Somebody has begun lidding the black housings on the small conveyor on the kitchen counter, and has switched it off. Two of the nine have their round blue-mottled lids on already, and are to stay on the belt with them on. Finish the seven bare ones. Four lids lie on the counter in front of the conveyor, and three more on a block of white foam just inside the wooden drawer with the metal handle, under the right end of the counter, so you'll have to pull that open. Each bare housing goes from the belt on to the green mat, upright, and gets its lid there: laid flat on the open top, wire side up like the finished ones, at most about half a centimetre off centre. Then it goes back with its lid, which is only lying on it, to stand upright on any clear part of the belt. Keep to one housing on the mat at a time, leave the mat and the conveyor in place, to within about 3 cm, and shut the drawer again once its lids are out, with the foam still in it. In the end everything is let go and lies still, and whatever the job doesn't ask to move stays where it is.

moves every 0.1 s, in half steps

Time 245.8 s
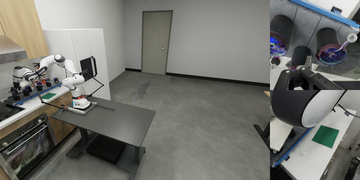C527 R135684604456590500501501400083e262602666

R489488493498504506500
R492490490498504506500
R493490488498504506500
R496492491
R498494493
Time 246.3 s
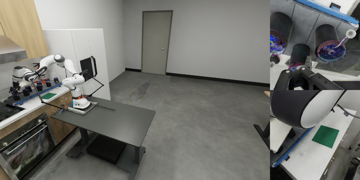C527 R133683603454589500500500400083e262601665

R501496498
hold
hold
R504504501
R504504499
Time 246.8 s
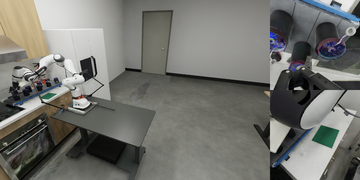C527 R133682603453588502499501400083e262600663

R505504497
R505504497
R505504495
R505502497
R503502497
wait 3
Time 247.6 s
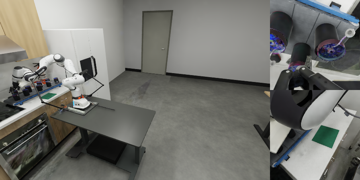C527 R133683603454589501499501400083e262600663

R492514500
R484528500
R475538500
R470542496
R466534495
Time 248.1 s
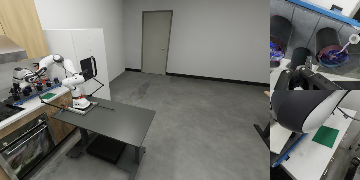C527 R133688603455589500499500400083e260601663

R464526495
R468516496
R472508497e477528508
R475502500e481524508
R477500500
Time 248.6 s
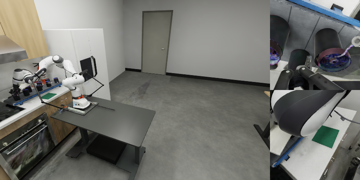C527 R131691603455589500499499400083e258604664

R480498499503500503460
R482496499503500503460
R486498498502500501460
R492500500502500501460
R496500501502500499460
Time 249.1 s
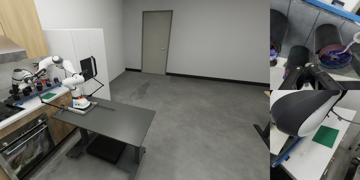C527 R128691603454589500500500400060e257606664

R500502500501500498460
R502496501501500498460
R502492501500500500460
R499490504e501508511
R496490507e499510510
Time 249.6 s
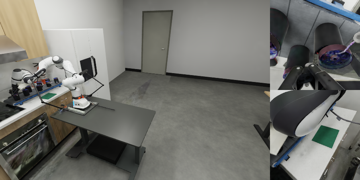C527 R128690603454589501499501400060e256607664

R493494511
R491498512
R493502513
R496504509
R498502506
